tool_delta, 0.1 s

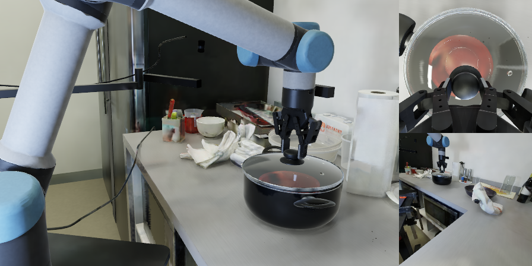R 235 287 859, -1 100 0, 57 0 -82, 42. Camera 455, 0 27 96, 100 0 0

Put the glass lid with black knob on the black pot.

R499501508500500500460
